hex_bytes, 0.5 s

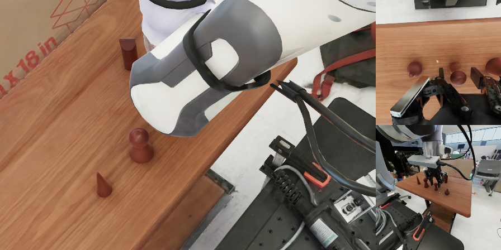R -13 787 414, 0 100 0, -65 0 -76, 53. Camera 831, 0 90 43, 100 0 0

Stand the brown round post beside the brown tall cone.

57A7985A87FF80980365C
